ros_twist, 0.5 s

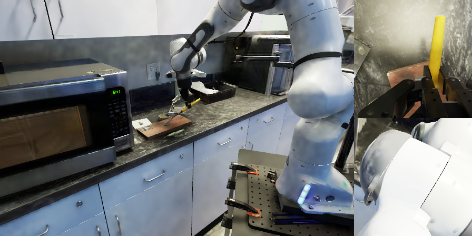R 472 -405 100, -15 -12 -98, -65 76 0, 15. Camera 232 610 496, 26 -87 -41, -96 -28 -1

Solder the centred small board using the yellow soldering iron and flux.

twist: {linear: {x: -0.002, y: -0.001, z: -0.004}, angular: {x: 0.00, y: 0.00, z: 0.00}}
gripper: {position: 0.000}
